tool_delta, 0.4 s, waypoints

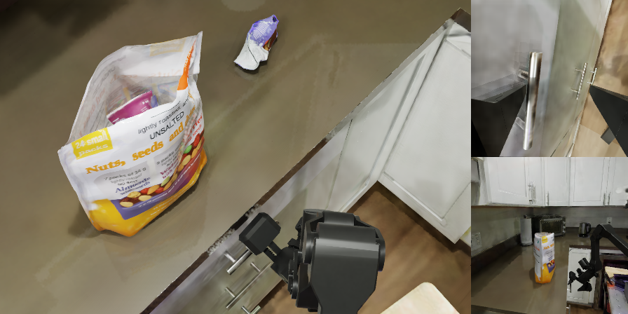R 62 1131 387, -34 79 51, 66 59 -47, 86. Camera 988, 0 89 45, 100 0 0

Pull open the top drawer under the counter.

R501510494498499493499
